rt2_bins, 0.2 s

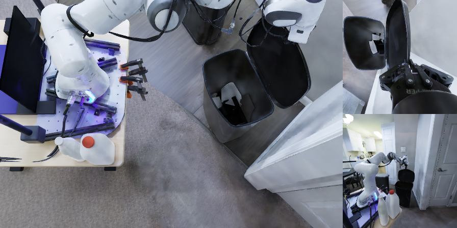R 843 137 142, 24 10 -97, 88 40 26, 11. Camera 336 -501 1206, 0 30 -96, 100 -1 0

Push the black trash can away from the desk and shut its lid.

0 128 128 128 128 129 128 255
